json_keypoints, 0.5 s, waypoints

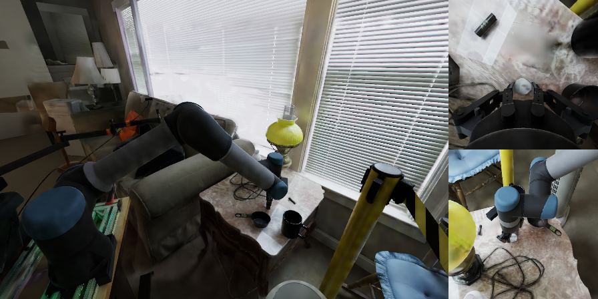R 769 132 20, 0 0 -100, -62 -78 0, 38. Camera 258 -466 732, 34 82 -45, 92 -39 0
{"arm": {"points": [769.7, 131.5, 140.1, 787.6, 154.5, 20.1, 751.2, 109.0, 20.1]}}

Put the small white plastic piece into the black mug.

{"arm": {"points": [622.1, 141.9, 210.2, 630.1, 147.0, 90.2, 612.2, 138.0, 90.3]}}
